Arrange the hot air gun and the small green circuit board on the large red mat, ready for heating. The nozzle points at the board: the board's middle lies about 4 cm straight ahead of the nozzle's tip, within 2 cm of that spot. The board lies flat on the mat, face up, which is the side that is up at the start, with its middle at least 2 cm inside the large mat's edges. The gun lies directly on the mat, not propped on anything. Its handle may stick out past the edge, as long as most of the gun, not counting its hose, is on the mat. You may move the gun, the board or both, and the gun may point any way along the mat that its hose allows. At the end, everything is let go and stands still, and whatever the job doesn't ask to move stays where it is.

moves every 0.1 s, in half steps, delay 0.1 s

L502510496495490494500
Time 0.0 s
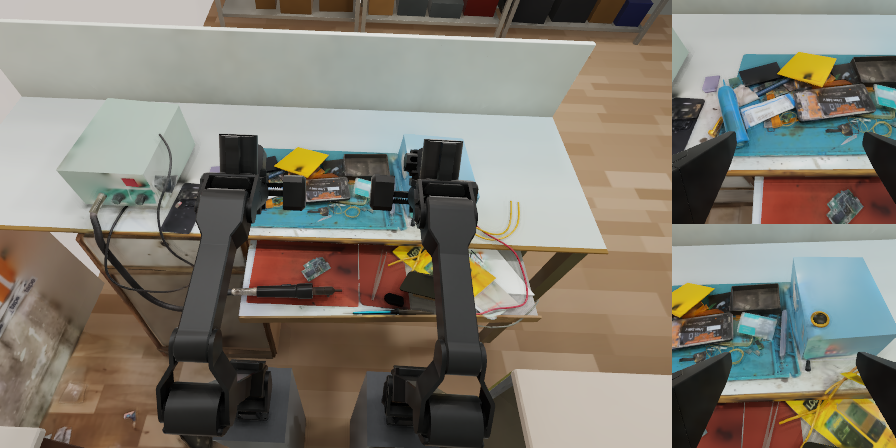C555 R543651376504566575600501494087 L468652379504568574600500495086

L504522492490478490500
L507538484481458482500
L510550477474444477500
L511558476470438473500
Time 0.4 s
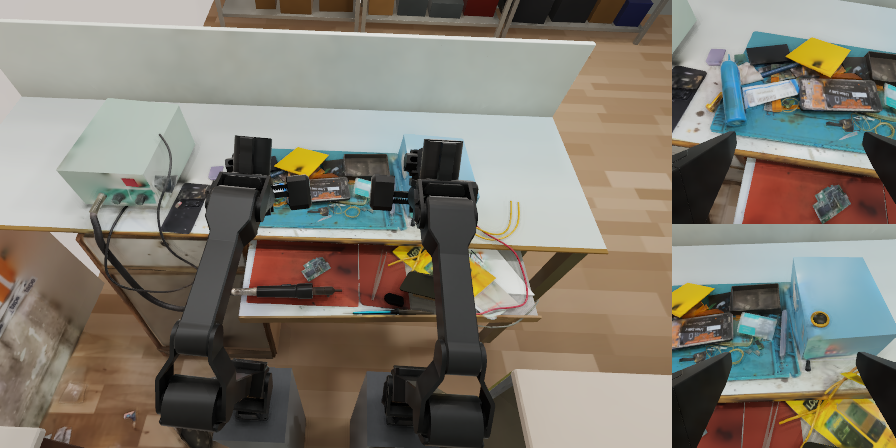C555 R543651376504566575600501494087 L469658377496575566599492515086

L511558476472436471500
L511560476469436471500
L511560476469436471500
L511562478470434473500
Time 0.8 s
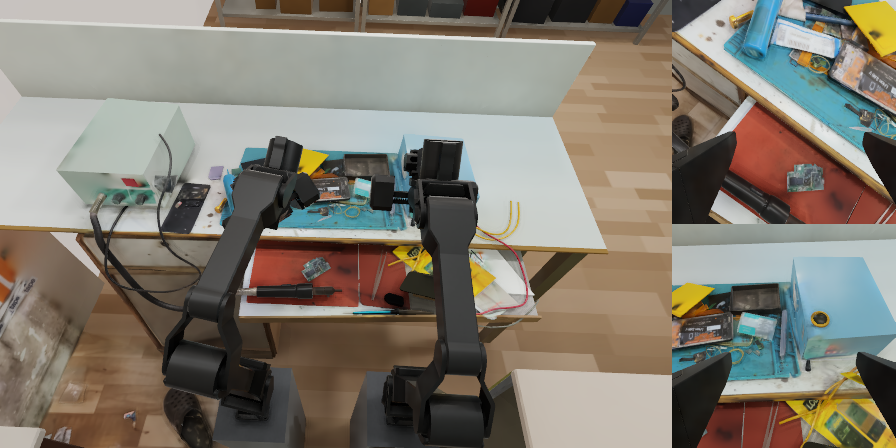C555 R543651376504566575600501494087 L471669371485589544579484559086

L512564480472434471500
L511566481471436470500
L509568482469436471500
L510564487471440474500
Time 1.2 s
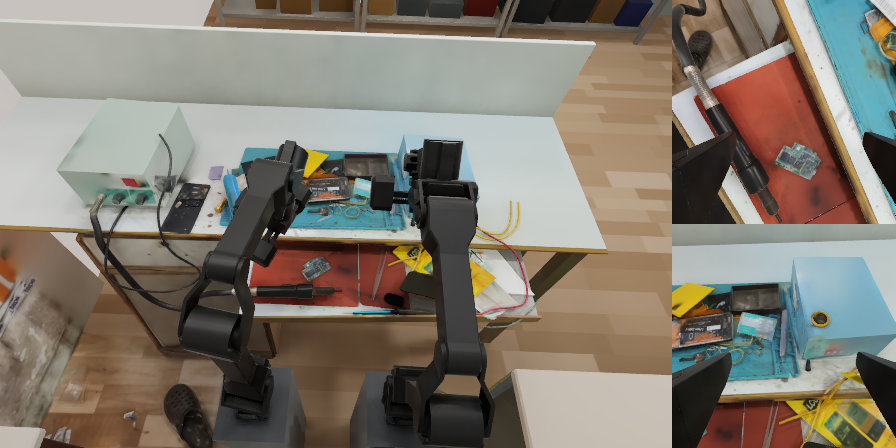C555 R543651376504566575600501494087 L472682367488598517541490591086

L508562488474444477500
L507544492482458481500
L503530495487472487500
L502512499495488494500
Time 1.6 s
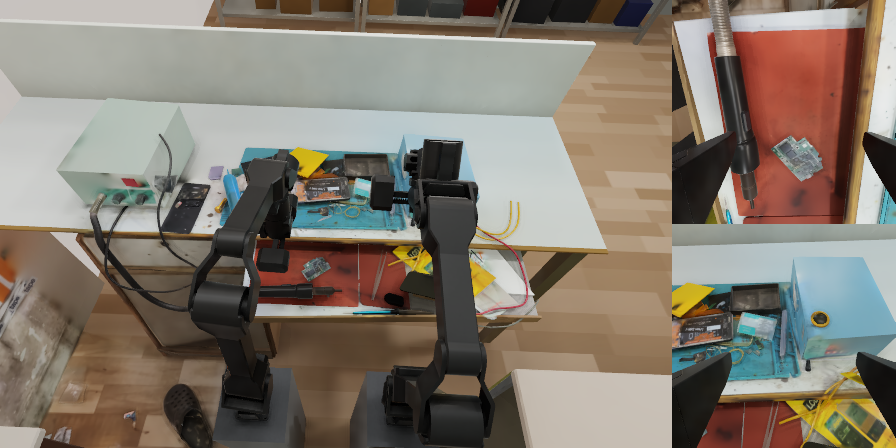C555 R543651376504566575600501494087 L474693365499600498506502600086

L502504499
L502502499
hold
hold
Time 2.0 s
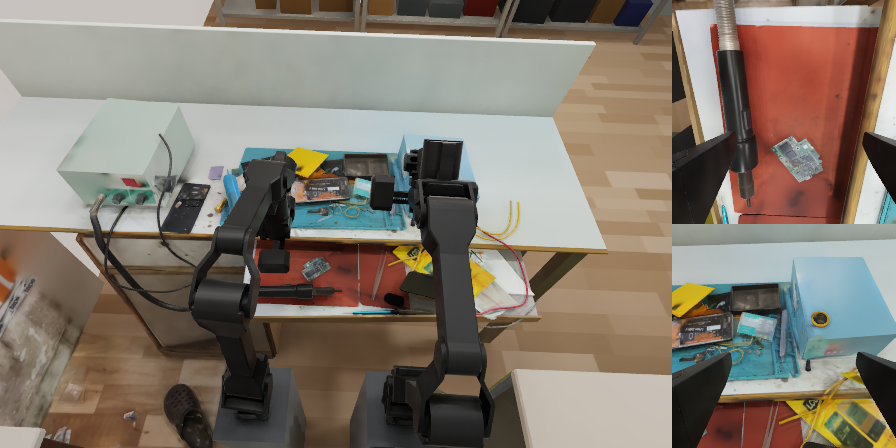C555 R543651376504566575600501494087 L474694364501600496503504600086

hold
L510510502500500500477
L518522506500502500477
L523536507500502500461
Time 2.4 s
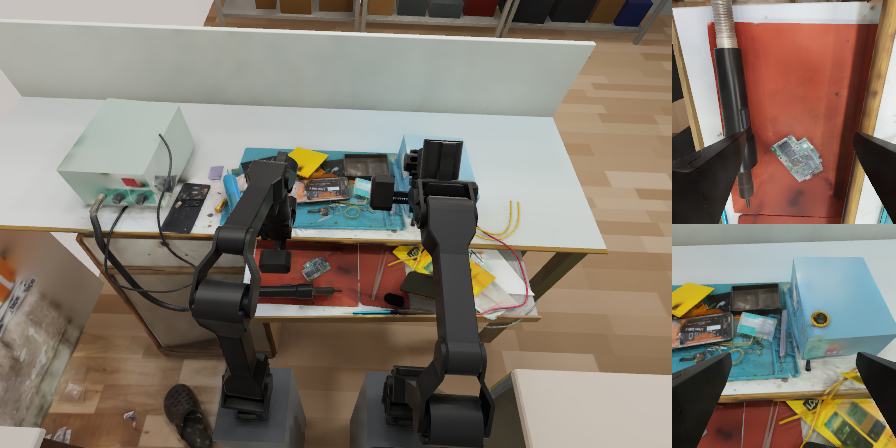C555 R543651376504566575600501494087 L475695365501600497504503600063

L525542508500502500480
L522546505500502500466
L517548505498500501488
L508550504500500500488
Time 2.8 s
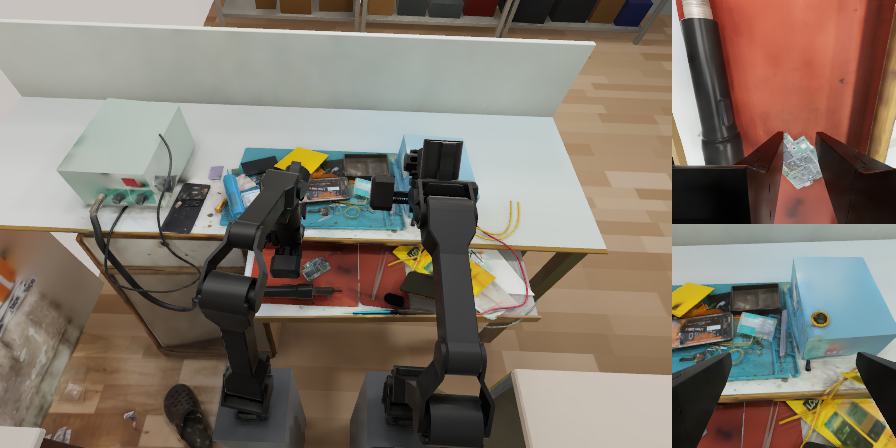C555 R543651376504566575600501494087 L479704366500600497505503600015

L504550499
L503540500
L500528500498500501506
L500514500
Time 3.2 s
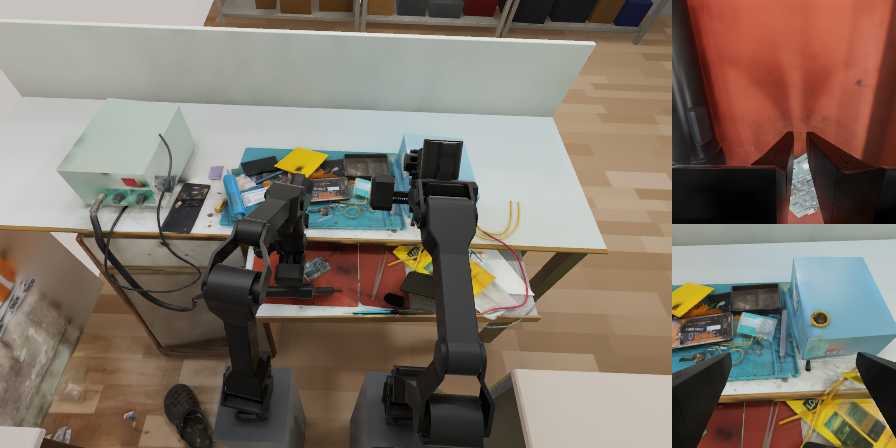C555 R543651376504566575600501494087 L480712366500600497505503600008

L500506500
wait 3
L500502500
L500504500
L500508500
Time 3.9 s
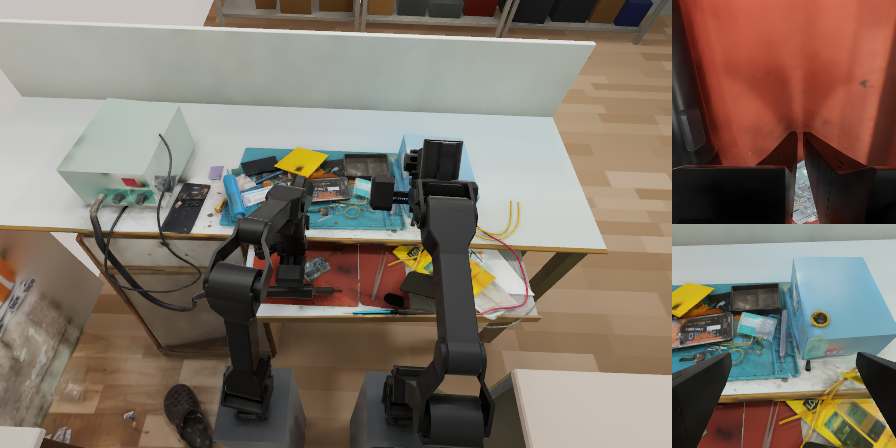C555 R543651376504566575600501494087 L480714366500600496505504600004

L499510498
L499508498
L500500500
L500500500
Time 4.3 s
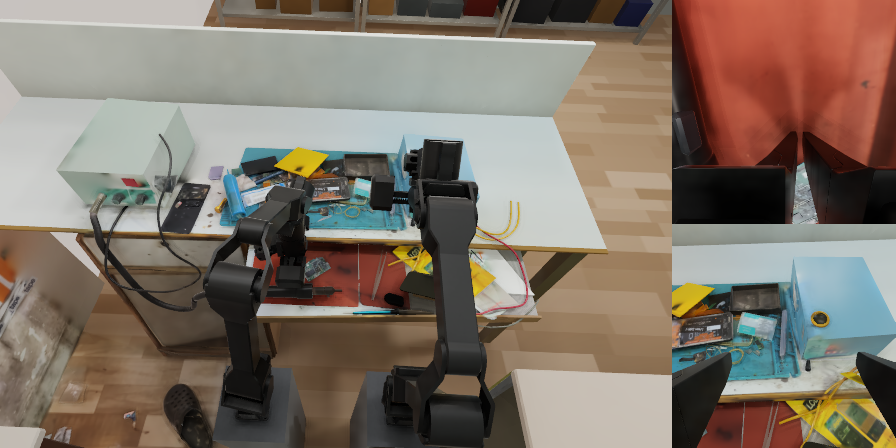C555 R543651376504566575600501494087 L480714366500600497505503600004

L500500500
hold
hold
L513500497
L526500497
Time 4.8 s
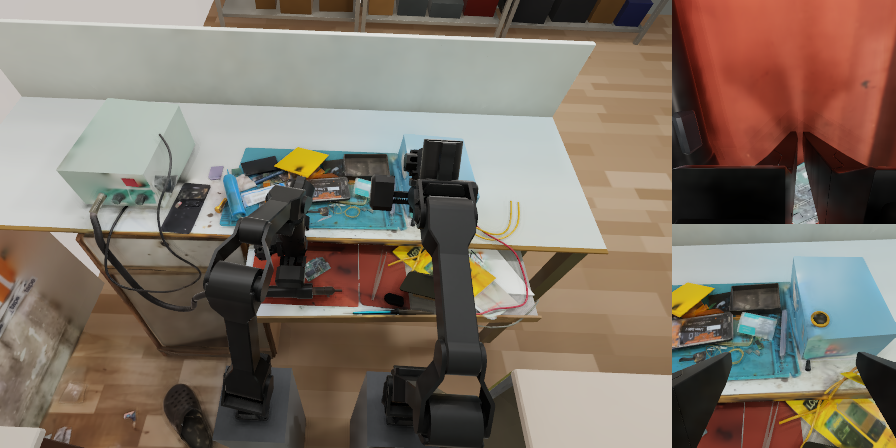C555 R543651376504566575600501494087 L480714366500600496505504600004

L537498498
L540500499
L540500499
L539500497
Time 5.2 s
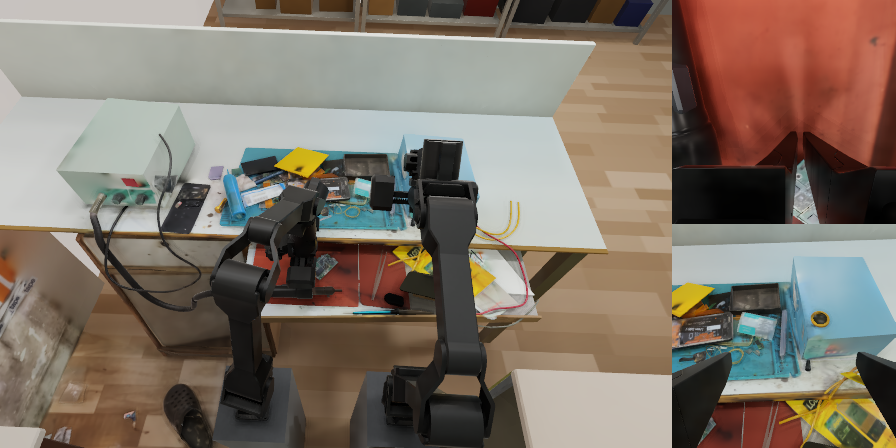C555 R543651376504566575600501494087 L487714365499600496505504600004

L538498500
L538498500
L536498500
L534500498
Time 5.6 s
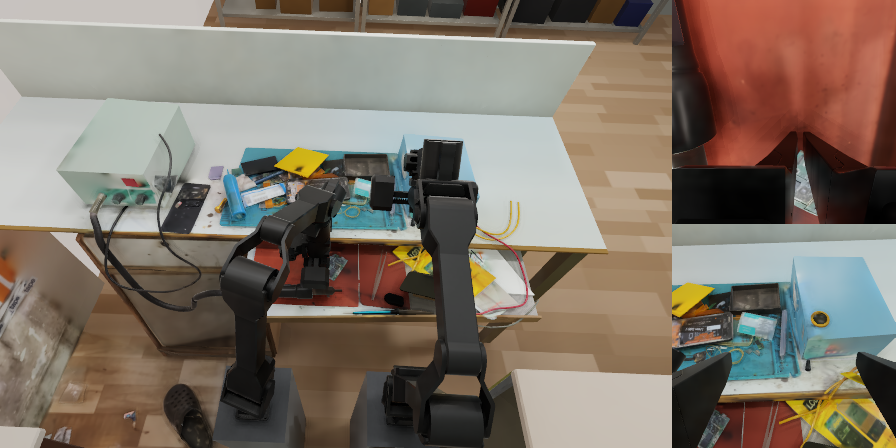C555 R543651376504566575600501494087 L495714365499600496505504600004

L517478499
L501456502
L481436495502498499510
L472428487502500499510
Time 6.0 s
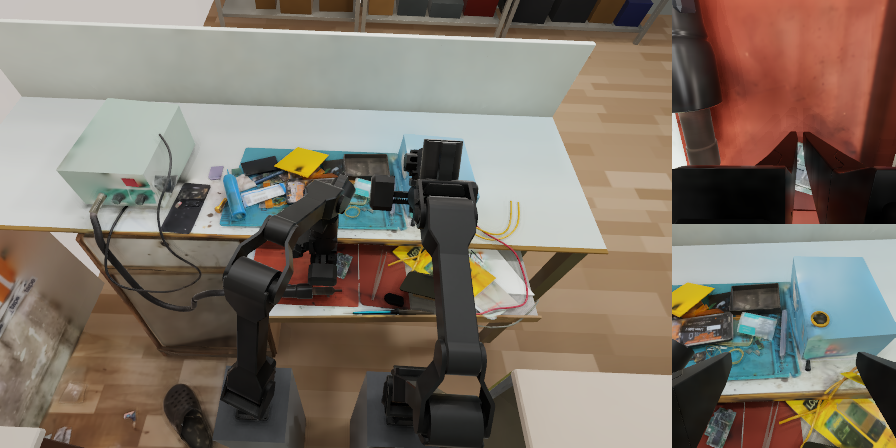C555 R543651376504566575600501494087 L497709365499600496504504600007

L446442469500498500535
L425460452500498500530
L412472442500498500540
L416474444500498500528
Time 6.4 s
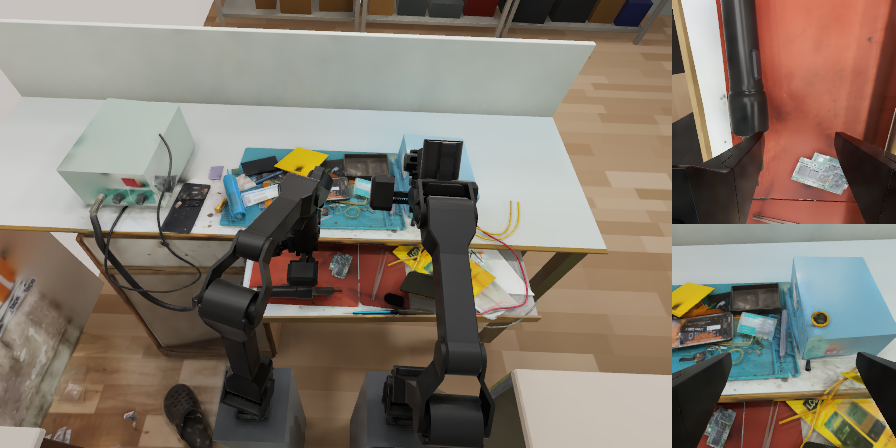C555 R543651376504566575600501494087 L486698358500600497503503600052

L439482459500498500531
L460490473500500500512
L482496487500500500506
L493498495
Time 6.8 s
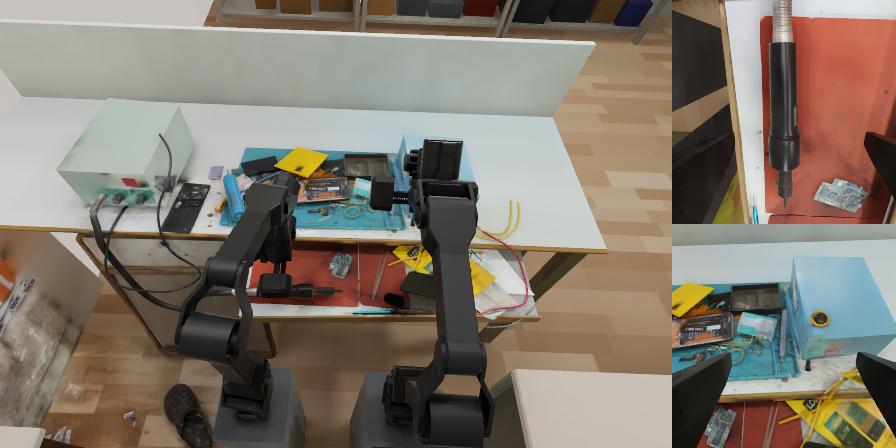C555 R543651376504566575600501494087 L474695351500600497502503600087

hold
hold
hold
L495518497500500500492
L490534490500500500492
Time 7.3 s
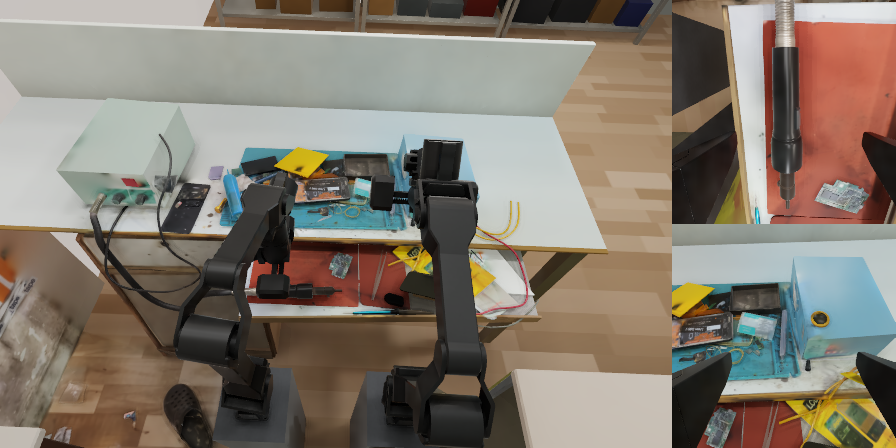C555 R543651376504566575600501494087 L474695351500600497502503600083

L487554487500500500485
L488564489500498500492
L492562493500498500490
L497552497
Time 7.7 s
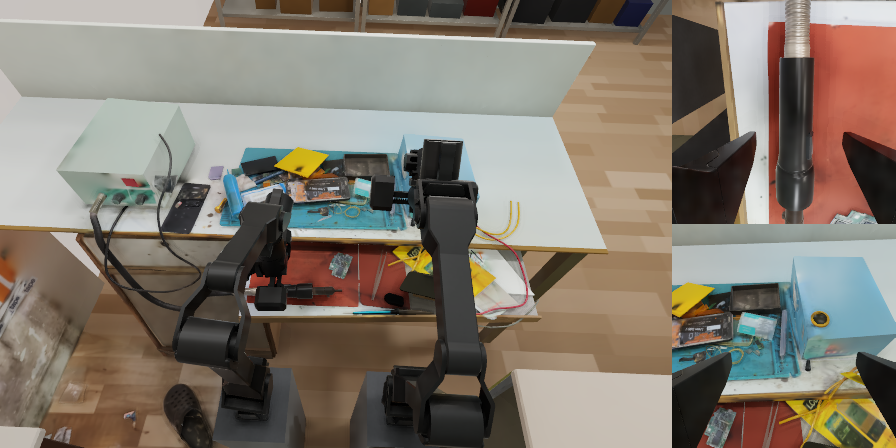C555 R543651376504566575600501494087 L472705348501600497501503600061

L499536498500502500494
L500524500
L500512500500500500460
L500504500500500500460
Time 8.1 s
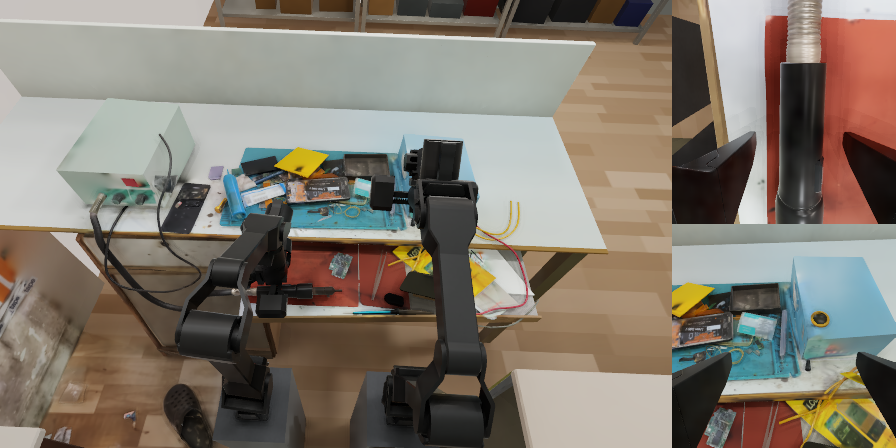C555 R543651376504566575600501494087 L471712348501600497501503600051

L500502500498500501460
L500500500500500500476
L500500500500500500477
L500500500500500500477
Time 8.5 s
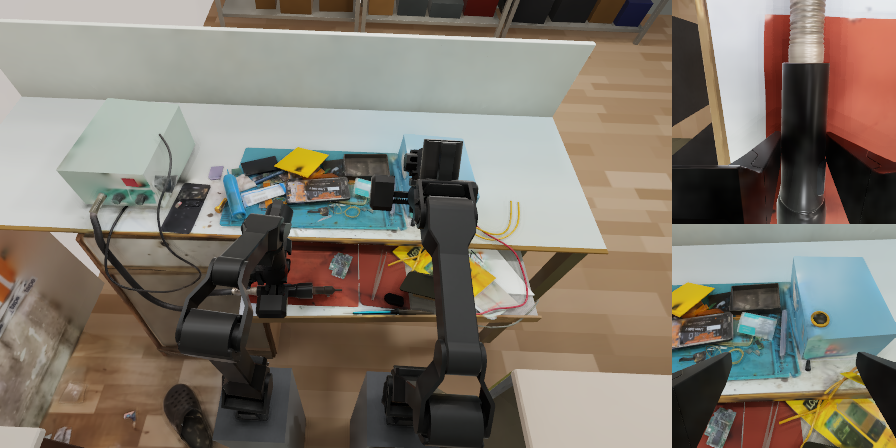C555 R543651376504566575600501494087 L471712348501600497501503600025

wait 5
L500482503
L497466503
L482466522500492500490
L468474536500486500490
L459488551501482502490
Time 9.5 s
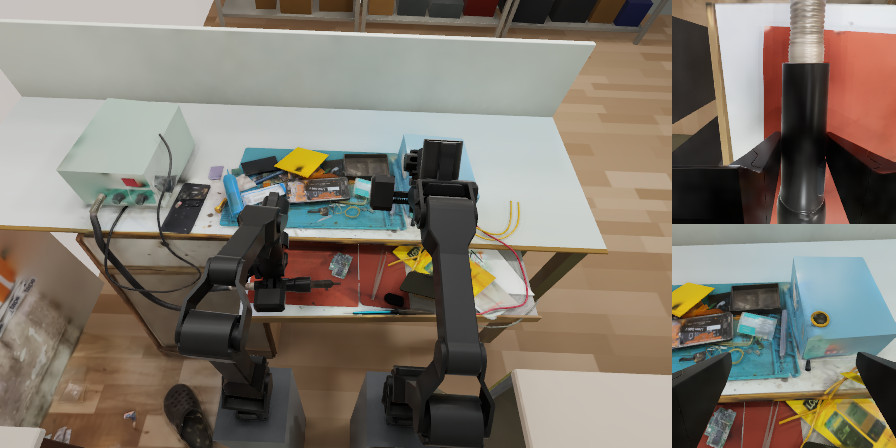C555 R543651376504566575600501494087 L469707351501600496497504600025

L459498551501482502490
L469516538500486500490
L480528524500492500490
L492528509
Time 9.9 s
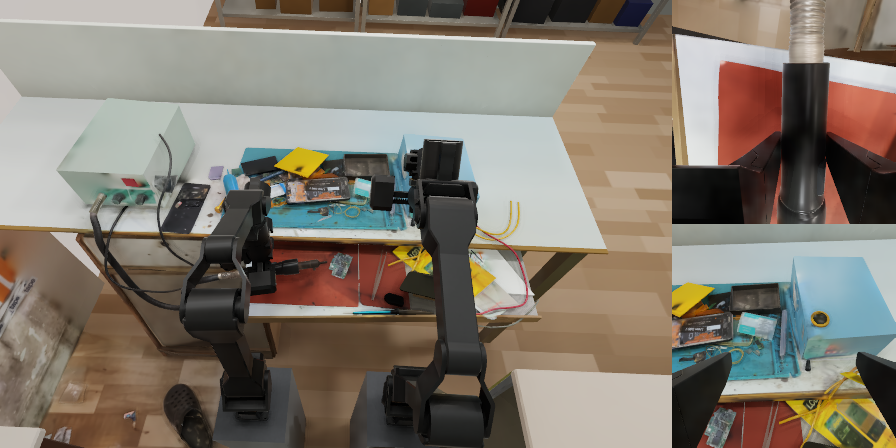C555 R543651376504566575600501494087 L463709359501600497487504599025

L497524503
L499512498
L502504499
hold
